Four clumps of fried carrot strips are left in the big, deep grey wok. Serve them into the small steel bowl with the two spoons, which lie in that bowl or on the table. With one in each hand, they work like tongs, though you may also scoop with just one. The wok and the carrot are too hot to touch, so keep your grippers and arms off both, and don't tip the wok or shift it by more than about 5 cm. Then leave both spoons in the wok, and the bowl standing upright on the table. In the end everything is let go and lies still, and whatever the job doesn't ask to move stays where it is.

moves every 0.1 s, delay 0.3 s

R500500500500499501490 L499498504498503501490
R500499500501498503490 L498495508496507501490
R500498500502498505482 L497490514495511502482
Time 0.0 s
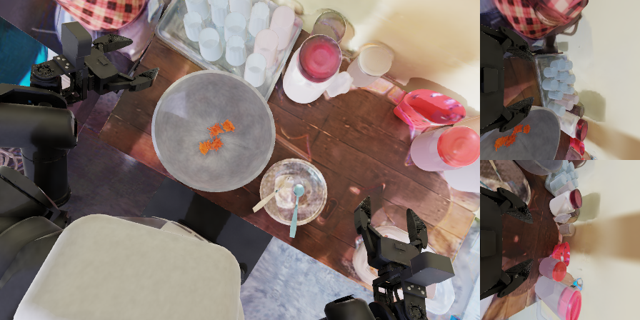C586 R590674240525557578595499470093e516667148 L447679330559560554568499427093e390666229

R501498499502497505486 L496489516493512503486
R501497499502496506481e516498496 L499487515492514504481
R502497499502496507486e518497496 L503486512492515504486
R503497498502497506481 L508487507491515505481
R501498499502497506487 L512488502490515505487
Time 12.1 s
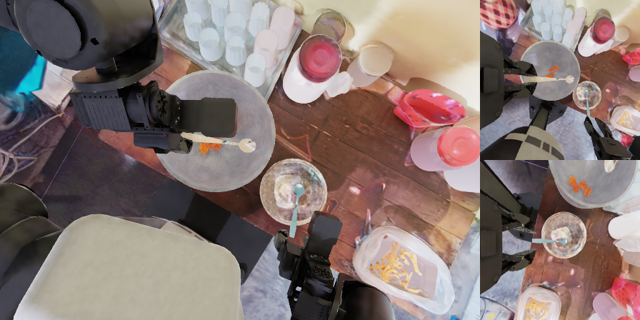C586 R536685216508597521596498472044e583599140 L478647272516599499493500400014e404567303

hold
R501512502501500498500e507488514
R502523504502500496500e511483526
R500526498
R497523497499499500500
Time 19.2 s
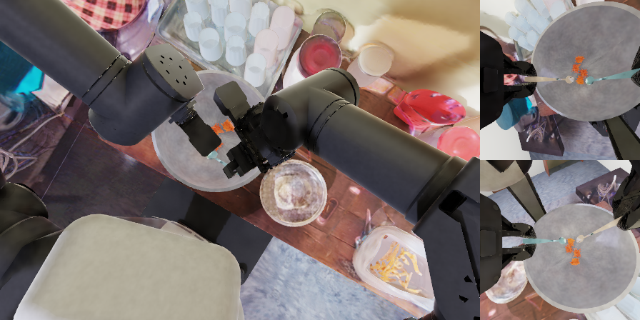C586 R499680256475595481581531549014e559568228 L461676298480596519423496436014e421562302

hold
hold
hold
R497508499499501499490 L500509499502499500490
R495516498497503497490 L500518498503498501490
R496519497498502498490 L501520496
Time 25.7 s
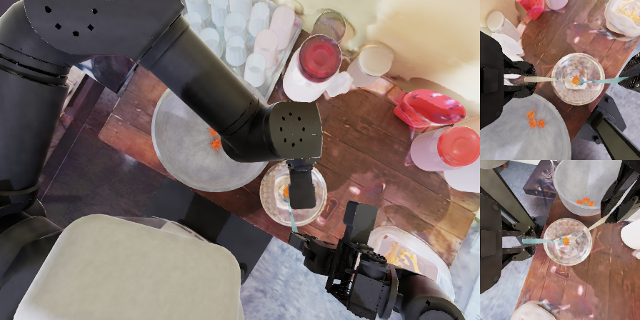C586 R537685216474596513593528475014e581604137 L535685273510599509401510495014e461581296

R501497497498500500490 L501491495508501498490
R500498498498500501490e503492504 L501492496507501498490
R502499498 L501495497504501499490e503507499
R503501499499498500490 L499499498501499500490e500513503
R504502500499496500490 L496504498499496500490
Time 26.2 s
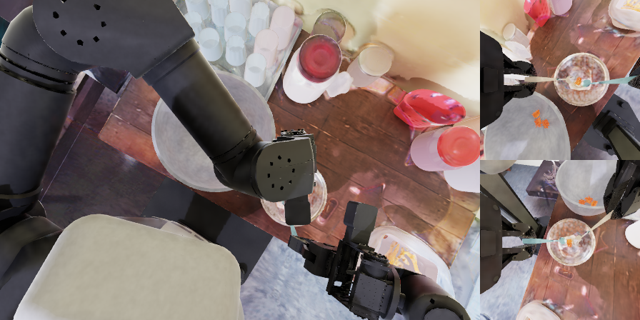C586 R536684214473596509592528474014e582601139 L534681271513597522401514497014e463581294

R508503500499495499490 L496503499499496500490
R508503500499496499490 L496503499499496501490
R506503499 L498502499
R503502500 Le500508502
Le499508502
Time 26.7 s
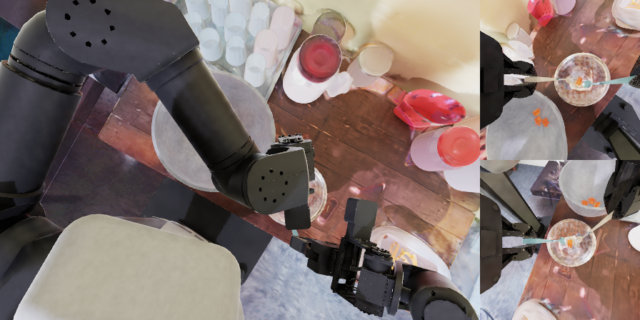C586 R538684214472596507594529480014e584594143 L533681271511597523401513492014e464584294

R502501500
hold
hold
hold
hold
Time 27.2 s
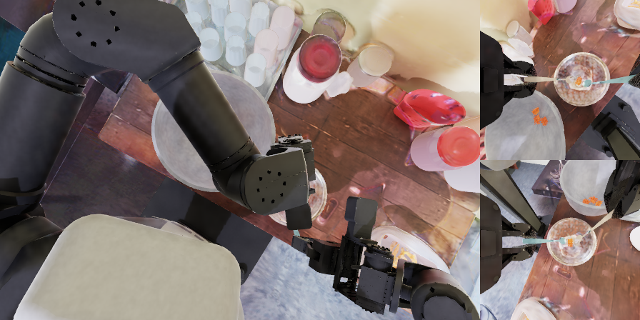C586 R539685214473596506594528480014e585589146 L532681271511597523401513491014e464586294

R506499501500494500490 L496499501500495500490
R511497503500488500490 L490498501499489501490
R517492506499484499490 L485495498498486503490
R516489507499482500490 L484490497498485503490
R517484511499482499490 L484485498498484502490
R516481512499482499490 L483483498497484502490
R514479515500482499490 L483481497497485502490
R512477517500482500490 L482479498497484501490
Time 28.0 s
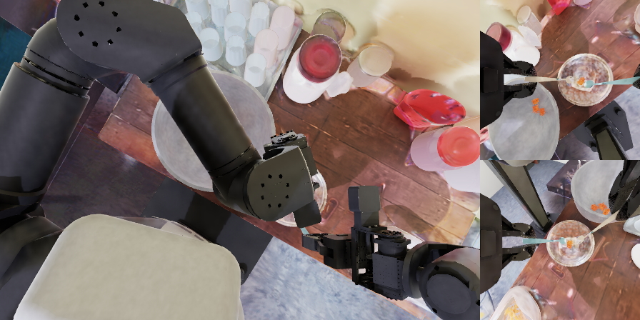C586 R545680216471596497595529506014e587577159 L525677272501597523406509466014e465586294

R510474519499481500490 L481477498497484501490
R509473521499481499490e491477529 L483468501498482500490
R506472523500481499490e489475527 L481464501497481500490e490449489
R505471523500482499490 L480462502497480500490e485452490
R502470526500482499490 L480463504498480499490e481459493
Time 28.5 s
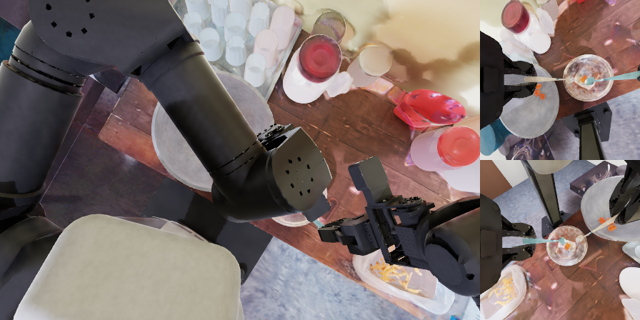C586 R551668224473595486588530537014e584567173 L515669271492598517418503442014e463578292

R499469528500481499490 L480467507499482499490
R493469531500481499490 L475471507498483500490
R490470533500482499490 L471471508498483500490
R486477532500484499490 L471478511498485499490e463463493
R483484530500487499490 L471485513499488499490e462467492
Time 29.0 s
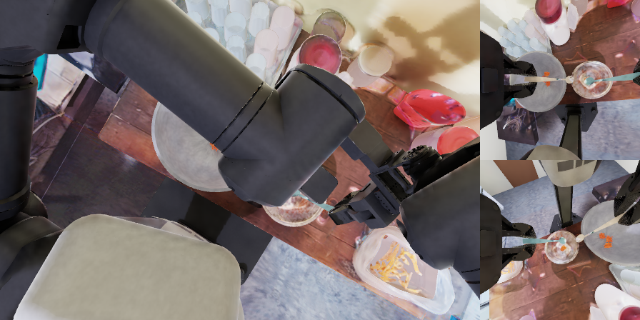C586 R551653237480595476571531563014e578557186 L502653271486599507441498419014e454559289

R481489527500488499490 L468490513500489500490
R478498525500490500490 L470499512499491500490
R475505525500492500490 L469507514499493500490
R473509523499493500490 L468510512499493500490e469492501
R473515520499495500490 L470516512499495500490e472492499
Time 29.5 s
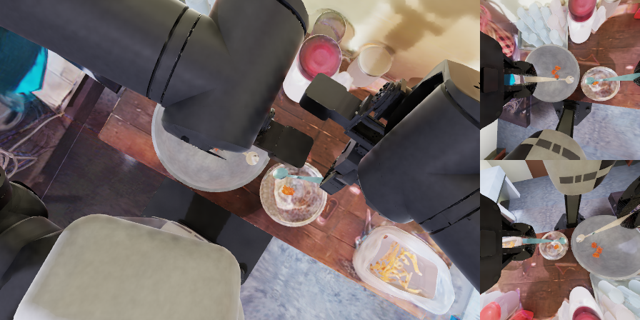C586 R543646252487595473555529578014e568551201 L487645275486599502459496409014e438547288

R474521518500496500490 L471520514500497500490
R475523516499497500490 L471524512499497501490
R476525513 L474526510499497501490
R477527512499498501490e494524526 L476529509
R477528511e495527525 L477529509e484512510
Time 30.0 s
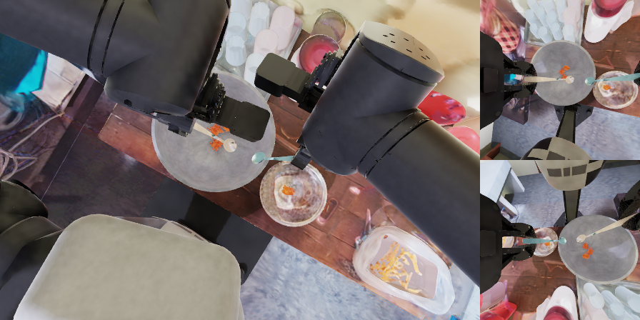C586 R530654262491595472548529582014e561554216 L473654282487599500466495406014e425547291

R484517507 L485518504e490504503
R485518505 L485519503499498500490
R485522508 L486523506
R483524505 L482525505
R486519504e498524513 L486520503
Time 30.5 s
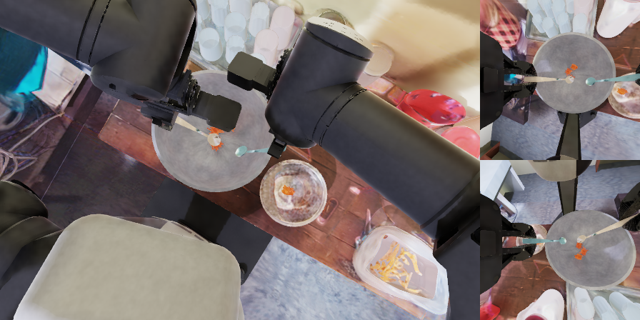C586 R522665268491595472547529583014e558564226 L465665286487599500467496406014e418553296

R489516503e500523510 L489517502
R489514503 L492514502
R492510503 L493512501
R494508503500499500490 L495510501
R495507502 L495508500
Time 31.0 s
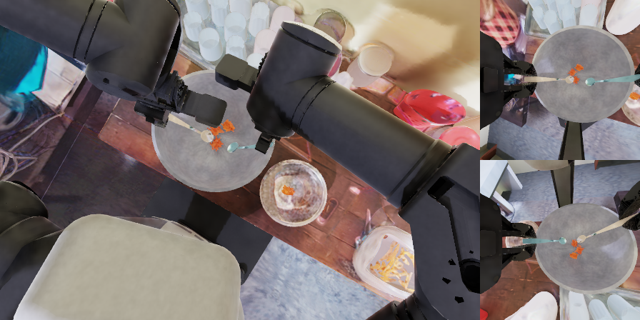C586 R516674270490595471547530583014e556572232 L458674289487599499468495405014e414558300

R496506501e501511503 L496506500
R496505501e501512503 L497506500
R494505500 L497506501
R496504501 L497506501
R497504501 L497505500
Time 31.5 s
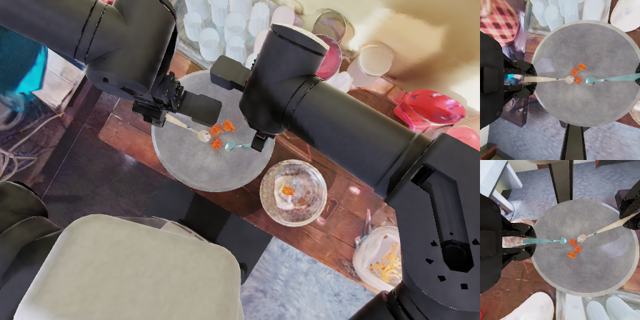C586 R514678271491595471546530583014e554576234 L456678290487599499468495405014e413560301

R498502501 L498504499
L499502499
hold
hold
hold
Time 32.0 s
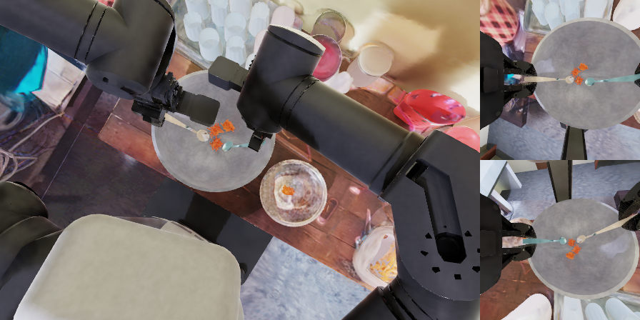C586 R513679272490595471546530583014e554578235 L455679290487599499468495405014e413561301

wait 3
R500501499502498499490 L500499494502496502490
R500501499503496499490 L500498488505493503490
R499500498503496500490 L501496488507493503490
R501500500504496499490 L500496488508493503490
R501510500502498499490 L499508493505496502490
R500521500 L498521499
R500523499e503521503 L497522500
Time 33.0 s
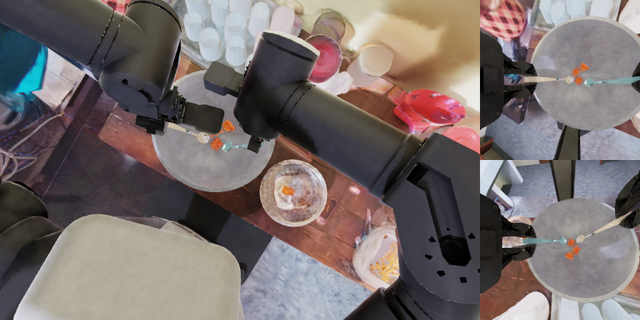C586 R513680271493596474542526587014e555579235 L456678284483598505480502402014e420558300

R499519498e504519502 L498518499
R498511498 L500510500
R500506499 L499506500
R501503501501500501490 L501503501
R500503501501500502490 L501503500499500499490
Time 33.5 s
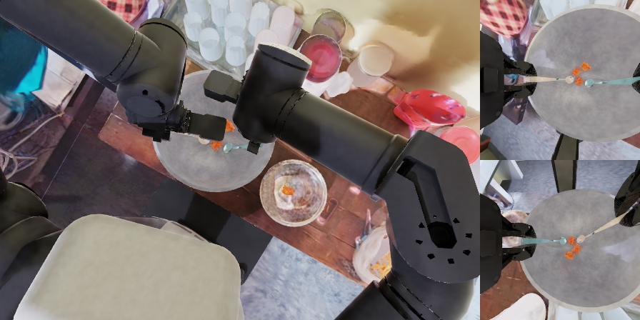C586 R513688271494597475541526587014e556585235 L455687284482598506480503402014e425560301

R499504500502500504490 L502504500499500497490e489508505
R497506501502500506490 L502505498498500496490
R496504501502500505490 L502505497497500495490
R495503501501500503490 L503504497497500495490
R493501502e502510500 L503502497498500497490
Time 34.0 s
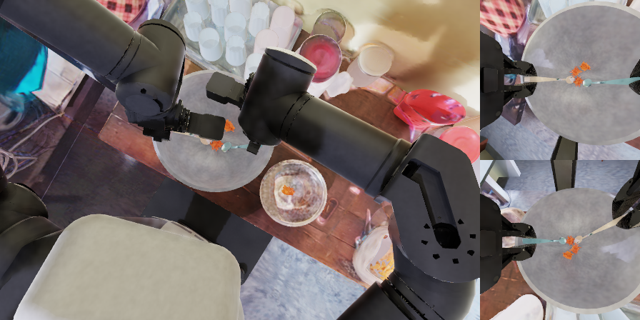C586 R512690272489597477540525588014e558587234 L456689284486599506480503402014e423563302

R492499502e501510501 L505500496
R492494500 L505494497
R494489499 L505488497
R498479498 L506478498
R502471499 L506471499
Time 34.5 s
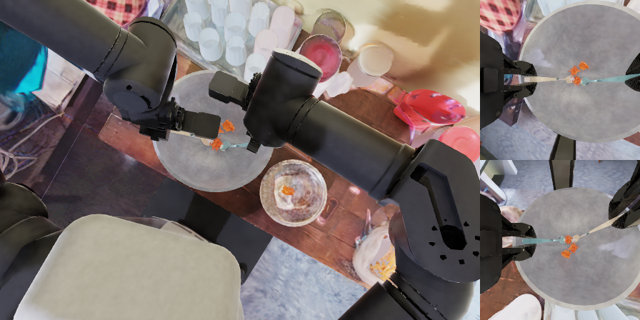C586 R511690273487597478540525588014e560589233 L456689284489599503480501402014e418564303

R502480500 L505480500
R500492500 L504493501e494498499
R499499499 L502499500e496502501
hold
hold
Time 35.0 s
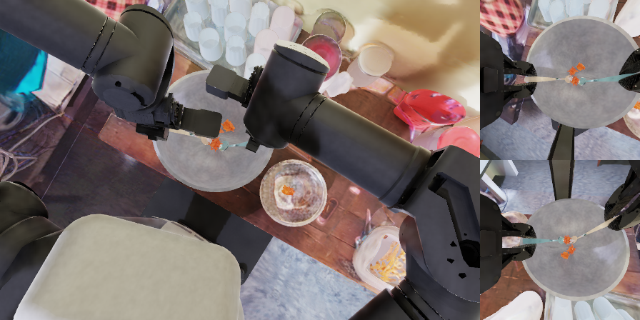C586 R511682272487597478539525588014e561585232 L457681283490599503480501402014e416559301

hold
R498503499500502501490 L501504503499501500490
R497507499501504502490 L500509505498503500490
R496510498500504502490 L499512505497504501490
R495510498500504502490 L498512504497504502490
R496508499500503502490 L499510504498503502490
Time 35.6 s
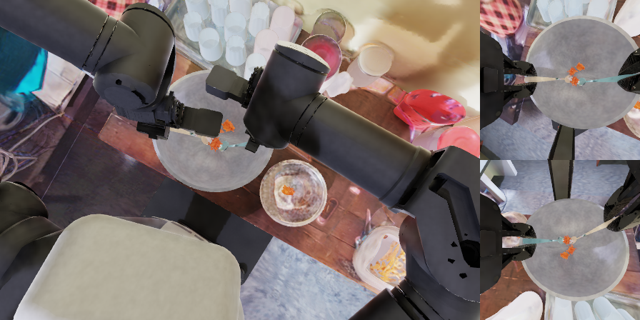C586 R510683272485597479541525588014e561586232 L458682284490599502478500403014e416561302

R497506499500503502490 L499508502
R503506498 L496504503
R507507495 L491501504
R506510497e503499498 L492501502
R503512498e499500501 L496503500
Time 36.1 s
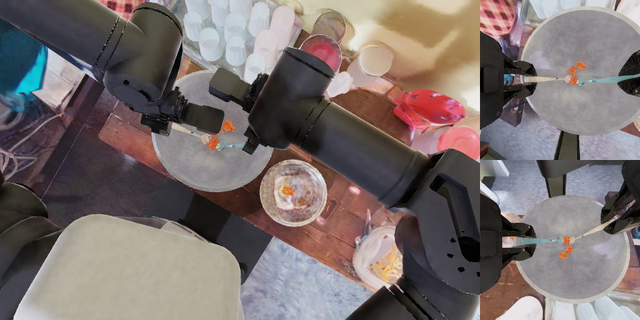C586 R509686272481596480545526585014e563590231 L457687286488599500473497404014e416565304

R501510500501500501490 L499505499498501499490
R499508501502500504490 L500507499497501496490
R498506500502500504490 L500506497497500495490
R498504500 L500505496497499496490
R496501501 L501503496498499498490
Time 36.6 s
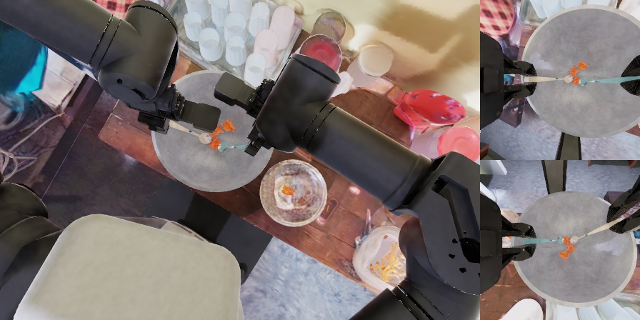C586 R510690271478596482544526586014e565591230 L456688288491600499472496404014e413567304

R496499502 L502501496
R497494501 L503494496
R497489500 L503489497e494498498
R500478500 L503479498e491493496
R502471499 L504472498
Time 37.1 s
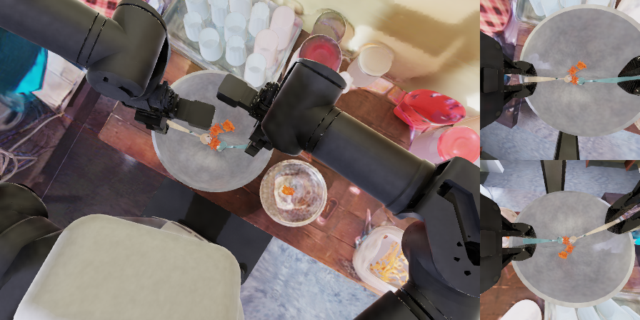C586 R509690271477596483544526586014e566591228 L456688287494600496473495404014e408569304

R502480501 L504481500
R501493502 L503493500
hold
hold
hold
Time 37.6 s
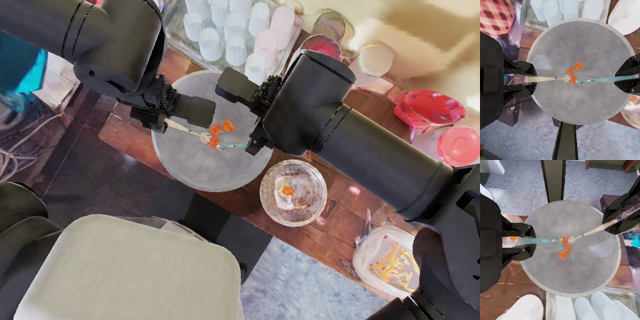C586 R510682271477596483544526586014e567587227 L457680286494600496473495404014e406565302

hold
R501498500 L501499499
R501495500 L502499499
R502492500 L503500500499500498490
R503490499 L503500500499500497490
R504490498 L502501499498500495490
R505490498 L502503499497500494490
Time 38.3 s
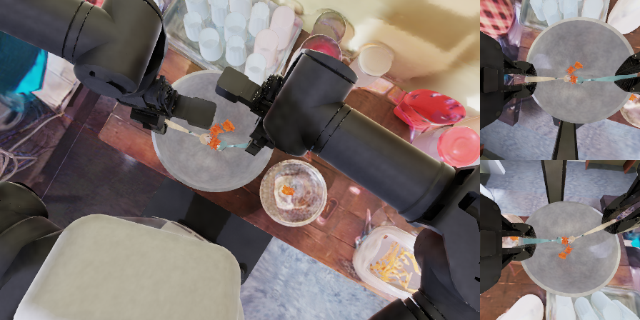C586 R510680271477596483544526586014e567585227 L458680286495600496473495404014e405566302

R506491498 L501504500496499493490
R506492499 L501505500495499492490
R506494499 L500506499495500492490
R506495499 L499506498496500493490
R505496499 L499505497497499496490
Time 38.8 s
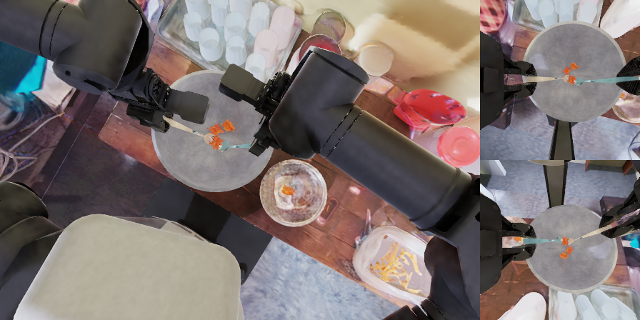C586 R512676270477596483544526586014e568583225 L459681287506599491472493404014e395571302

R504497499 L499505498497499496490
R504497499 L499506499496500495490
R504498499 L497505498496499496490
R503499500 L497504498497499497490
R503499499 L498504499498500497490
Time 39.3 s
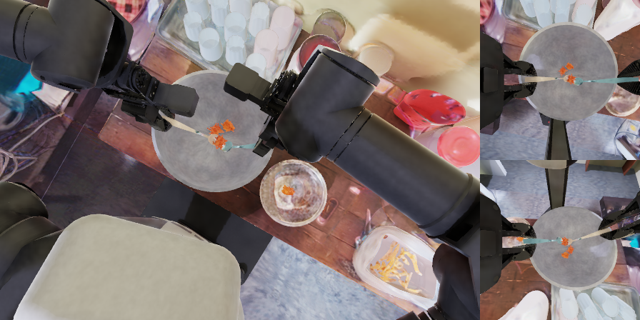C586 R514674270477596483544526586014e569581223 L460683287516598486470491405014e384578299

R502499500 L498503499
L498502499e495507498
hold
hold
hold
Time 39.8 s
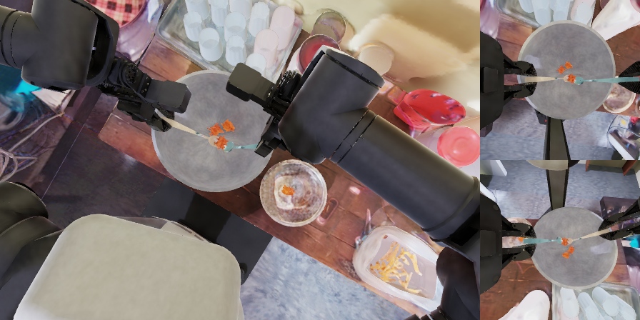C586 R515673270477596483544526586014e570580223 L459684286520596483470490405014e378583297

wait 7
R501502499
R503504498500500501490
R504508498
R504510497500501502490 L501500500
R501507497
R501506498
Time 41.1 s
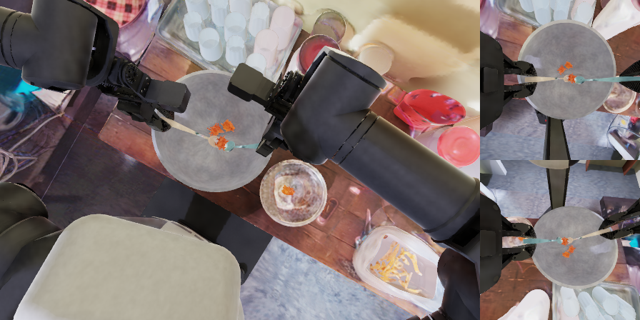C586 R516674270476596483544526586014e571581222 L459684286520596483470489405014e378584297

R499506499500501501490 L501499501
R500507499
R499505499
R498504500500501502490 L501499500501500500490
R498505501 L501498500
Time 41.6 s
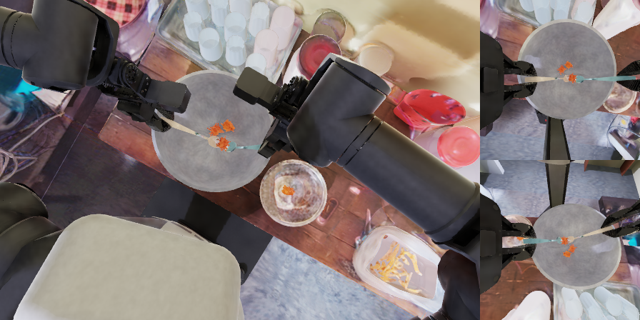C586 R517677269474595484544526586014e572583221 L459685286520596483470489405014e378584297

R499504500
R499502500
hold
hold
hold
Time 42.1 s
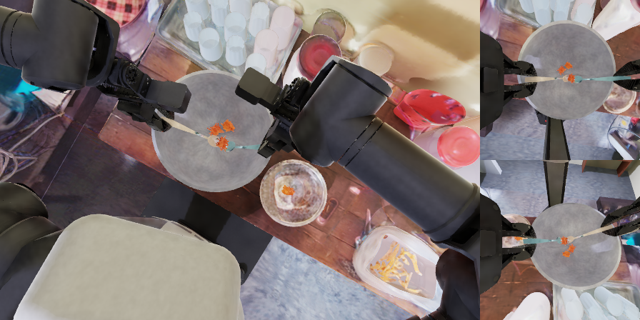C586 R516679270473595484545527585014e573585220 L459684286520597484470490405014e380583298

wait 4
R499498500500500501490 L502496500501500502490
R499497500500501502490 L504491499502500503490
R500495500 L506489500503501503490
R499495499 L505490500502501503490
R499495499 L504492501502500503490
R500496500501500501490 L504493501
R500497500 L503496502
R500497500 L503497501501500501490
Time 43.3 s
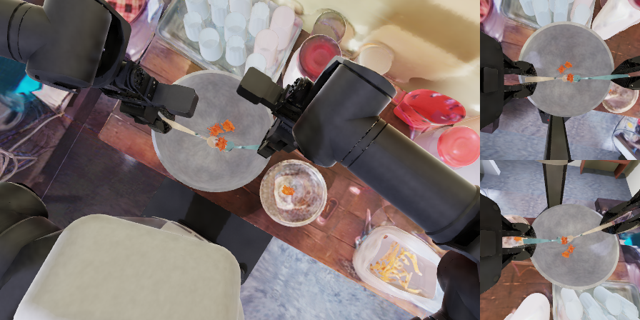C586 R516678270471594485545528585014e573585220 L460680285514598486471491405014e385578300

R499497499 L503496500
R499496499500501501490 L503495501501501501490
R499496500 L503495501501500502490
R500497500 L502496501
R500498500 L501498501
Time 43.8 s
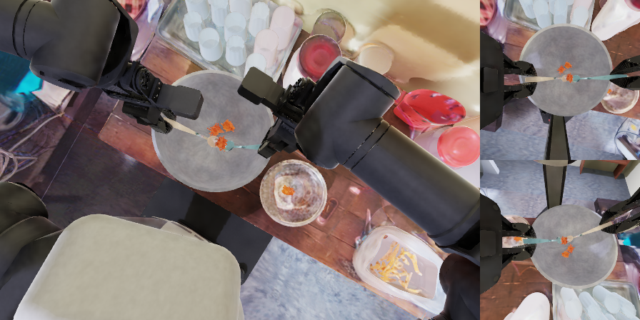C586 R516677269470594485545528585014e574585219 L461678285512599488470492405014e389574301

R500498500
R501498500
R501498500
hold
hold
hold
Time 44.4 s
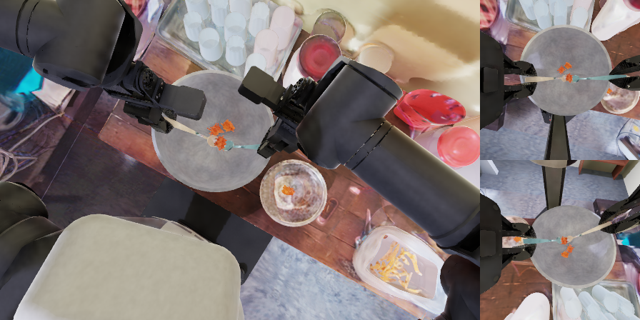C586 R516676269470594485545528585014e574584218 L462677285511599488471492405014e391572301

hold
R502493498 L503493500
R504486496500501500490 L505487499500501500490
R507476493500502500490 L509477498501503500490
R510470490500503501490 L512470496501504500490
R515464486501506501490 L520463496501506499490
R520460481500508500490 L525459495501508499490
R524463476500510500490 L532462494502510499490
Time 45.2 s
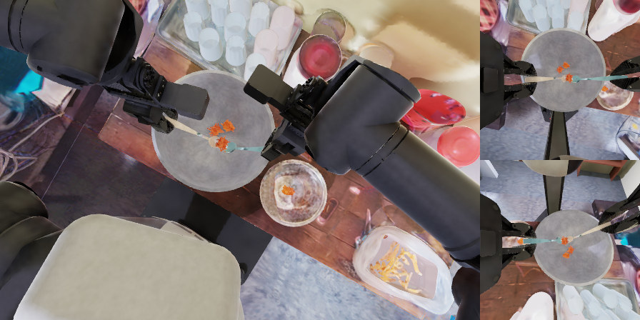C586 R518667266468594486548529583014e577580213 L465668283510599488468491406014e395567300

R526467473501511500490 L536466493503512499490
R526479472500512500490e512485455 L537478493502513499490
R523488475500512500490e509488457 L536487493502513499490e535493502
R520495479500510500490 L527494493501510500490
R519500478500511501490 L528500492500511500490
